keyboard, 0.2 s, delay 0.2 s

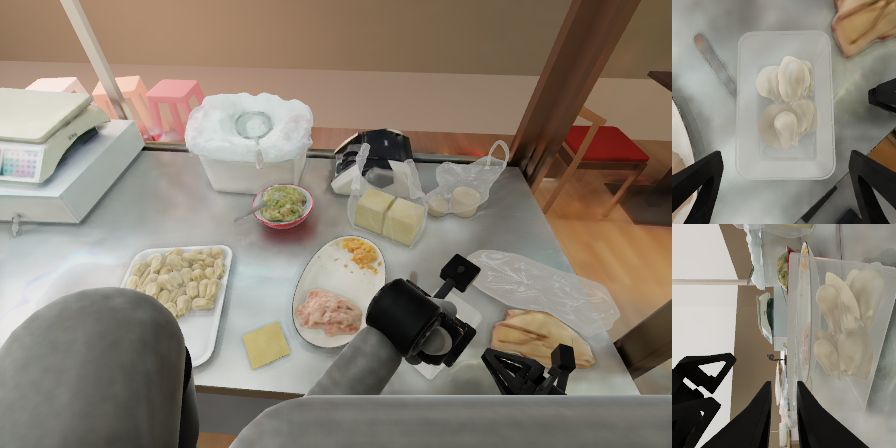R 276 592 252, -67 4 74, 3 100 -2, 16. L 165 520 280, 40 82 40, 69 1 -72, 79. Base. Camera 681, 0 71 71, 100 0 0

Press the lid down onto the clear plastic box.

R> d6 r2 s6 x1
